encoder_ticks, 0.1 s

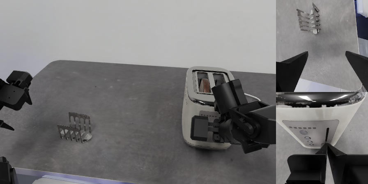R joints 32 49 25 -23 23 23, 248 -224 100, 75 1 -66, 0 -100 -1, 0. L joints 31 63 57 -70 21 133, 207 351 131, 37 -19 -91, -89 21 -41, 85. Camera -320 -71 547, 85 13 -50, 15 -99 0
2414,2600,2338,1786,2310,2310,0,2401,2764,2695,1249,2288,3557,85

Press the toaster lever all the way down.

2414,2607,2326,1800,2309,2309,0,2401,2764,2695,1249,2288,3557,86
